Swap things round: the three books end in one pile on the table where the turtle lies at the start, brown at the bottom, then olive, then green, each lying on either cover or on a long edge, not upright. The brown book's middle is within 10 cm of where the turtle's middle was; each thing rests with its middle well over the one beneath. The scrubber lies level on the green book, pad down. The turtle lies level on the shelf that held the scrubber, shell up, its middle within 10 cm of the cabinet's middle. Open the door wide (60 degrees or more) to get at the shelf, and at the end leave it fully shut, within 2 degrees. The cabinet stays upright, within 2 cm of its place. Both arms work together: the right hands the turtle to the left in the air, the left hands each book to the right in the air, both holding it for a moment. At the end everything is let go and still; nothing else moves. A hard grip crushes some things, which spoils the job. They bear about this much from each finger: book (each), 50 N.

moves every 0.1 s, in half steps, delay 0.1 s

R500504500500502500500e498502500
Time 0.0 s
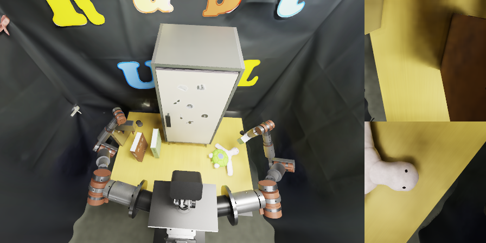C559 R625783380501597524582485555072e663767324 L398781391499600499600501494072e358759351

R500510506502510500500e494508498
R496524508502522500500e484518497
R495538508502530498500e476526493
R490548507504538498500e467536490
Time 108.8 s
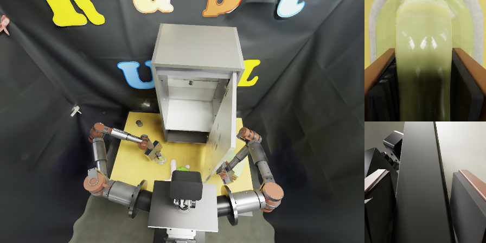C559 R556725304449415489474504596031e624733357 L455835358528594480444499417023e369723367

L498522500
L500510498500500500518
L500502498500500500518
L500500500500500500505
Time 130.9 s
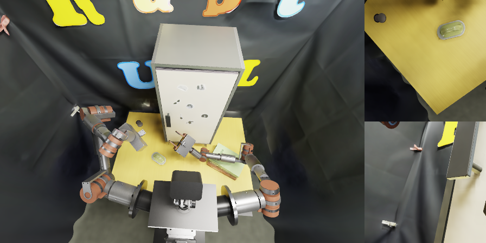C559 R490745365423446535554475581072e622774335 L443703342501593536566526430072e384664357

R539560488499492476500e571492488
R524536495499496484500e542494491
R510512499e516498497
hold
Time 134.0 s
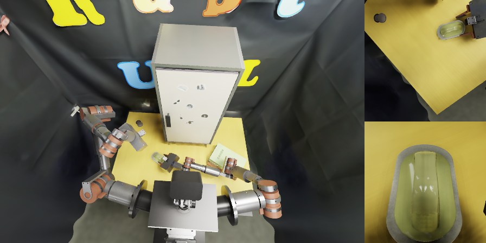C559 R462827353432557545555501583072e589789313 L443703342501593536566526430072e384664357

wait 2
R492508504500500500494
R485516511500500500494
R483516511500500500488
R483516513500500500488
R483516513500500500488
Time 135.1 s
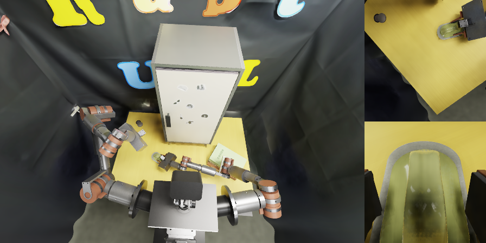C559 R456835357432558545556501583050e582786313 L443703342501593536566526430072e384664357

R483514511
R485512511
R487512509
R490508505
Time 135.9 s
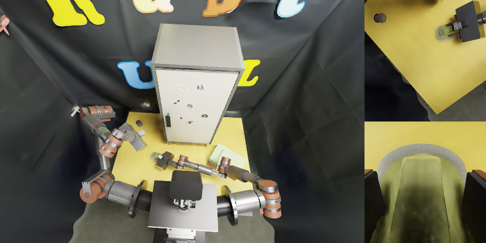C559 R451837360431557545555501583039e577784313 L443703342501593536566526430072e384664357

R500500500500500500488
R500500500500500500488
R500500500500500500488
R500500500500500500488
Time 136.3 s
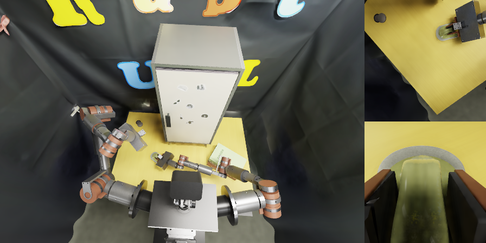C559 R451837360431557545555501583025e577784313 L443703342501593536566526430072e384664357

R500500500500500500488
R500500500500500500494
R500500500500500500494
R500488500500500500494
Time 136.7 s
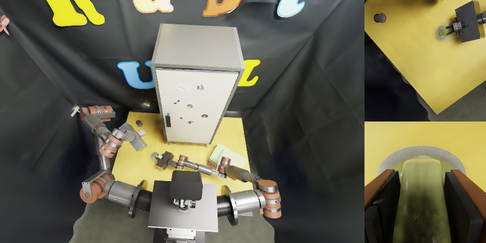C559 R451837360431557545555501583023e577784313 L443703342501593536566526430072e384664357

R500476500500500500504
R500472500
R498472500
R498472502e503490518
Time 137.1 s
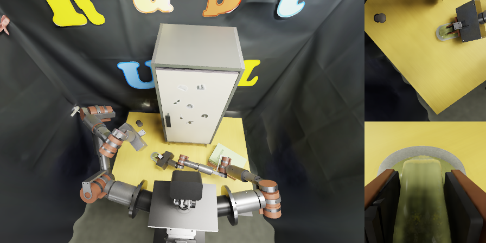C559 R451833359432558545556501583023e578783314 L443703342501593536566526430072e384664357

R500472502e503488520
R500484502
R500496500
hold
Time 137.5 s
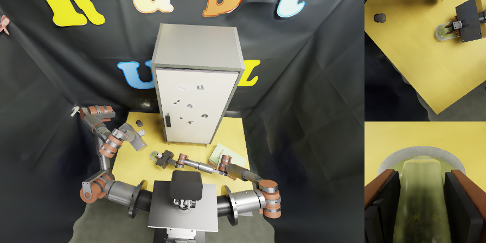C559 R451829359432557545555501583023e579782317 L443703342501593536566526430072e384664357

hold
R502492506504496500500e507496510
R511476517512490503500e528488534
R526456530522482507500e558476563
R548442535530472506500e587458587
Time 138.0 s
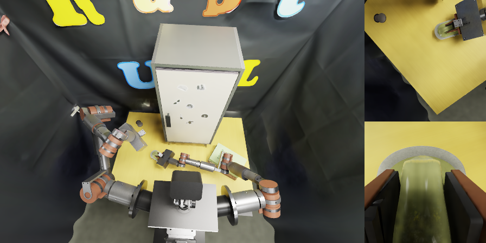C559 R454824362427552544549495587023e587778325 L443703342501593536566526430072e384664357

R574438530532466504500e611434603
R603442520530462500500e633406608
R633452506524460497500e644382597
R664460496518462493500e655360581
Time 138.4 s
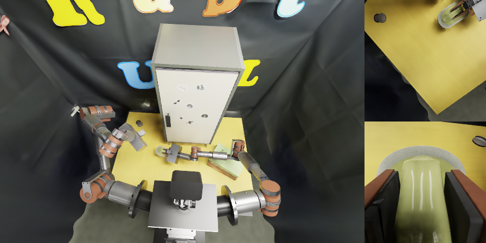C559 R474812364414542530522477595023e612760343 L443703342501593536566526430072e384664357

R684466489509470489500e654350553
R693462480501478490500e652344527
R687456475494486492500e640354499
R666454468490492495500e623370478
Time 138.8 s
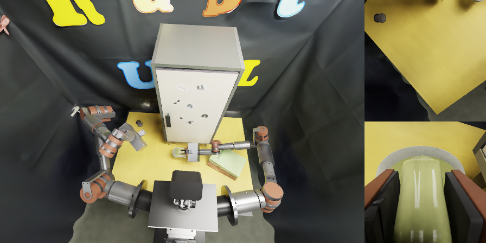C559 R513804358412546513502477597023e642732351 L443703342501593536566526430072e384664357

R634454470488498497500e600398468
R594460472492500498500e574426467
R553478485496502500500e543460477
R520488499e515484491
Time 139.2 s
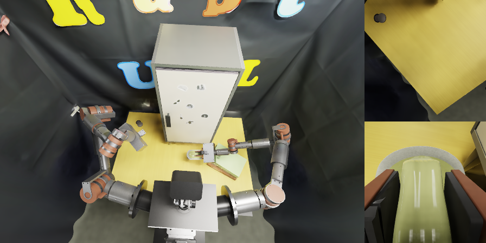C559 R533797352413548509501483599023e658715347 L443703342501593536566526430072e384664357

R504498498
hold
hold
hold
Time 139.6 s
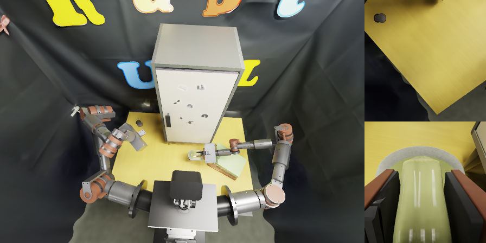C559 R534796351413548509501483599023e662712344 L443703342501593536566526430072e384664357

R520502507500502498500e508486496
R573512522498506494500e537462476
R636518534495514488500e569440448
R686516535491524487500e595426416
R708508519489528491500e602428392
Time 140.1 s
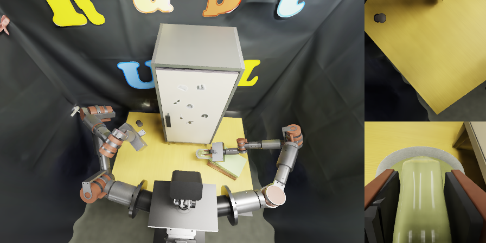C559 R561799356418554515510488599023e673704334 L443703342501593536566526430072e384664357

R696504498486530495500e595442380
R669502480484530499500e581460381
R624500470486524503500e560476398
R571500476492514502500e534490436
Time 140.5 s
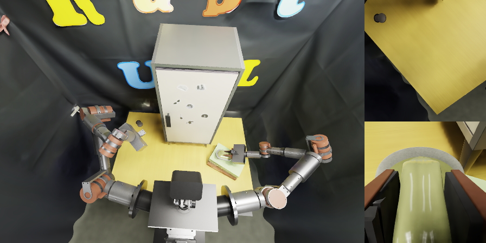C559 R596800352422558524530499596023e689694314 L443703342501593536566526430072e384664357

R526498492e512496473
R506498500
hold
hold
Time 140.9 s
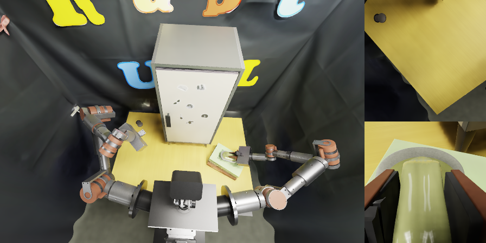C559 R600800352423558526532500595023e693694308 L443703342501593536566526430072e384664357

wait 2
R500512500500500500507
R498524500
R500530498
R502530498
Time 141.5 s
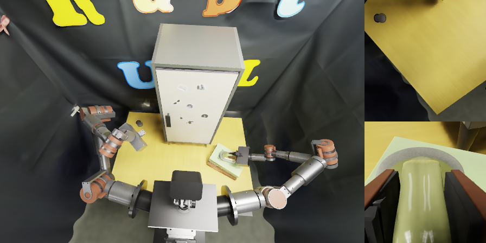C559 R599804352423558526531499595023e692696310 L443703342501593536566526430072e384664357

R500528498
R500528498
R500516496498500500518
R500504496498500500518
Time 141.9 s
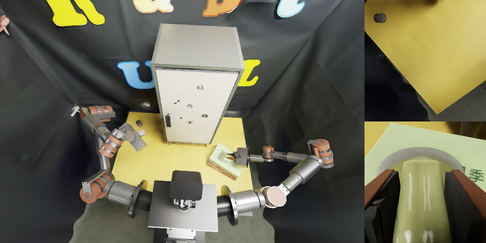C559 R599808351422558525531500595035e692700311 L443703342501593536566526430072e384664357

R500500500500500500505
hold
hold
hold
R510494497500500500531
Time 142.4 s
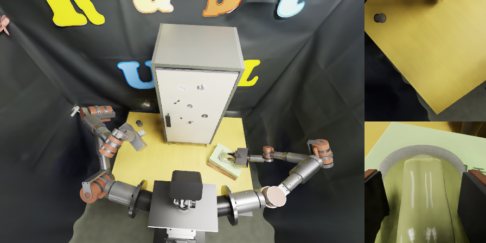C559 R599808351422558525531500595041e693700310 L443703342501593536566526430072e384664357

R520486495500500500531
R522484495500502500512
R522482495
R522482495
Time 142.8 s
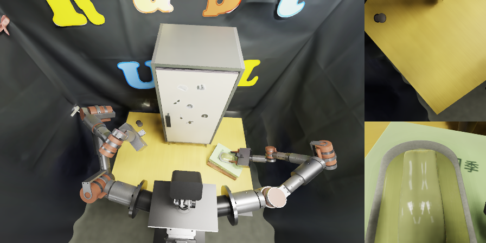C559 R603806350423558526532501595072e694698308 L443703342501593536566526430072e384664357

R522482495
R522484495
R522484495
R522482497
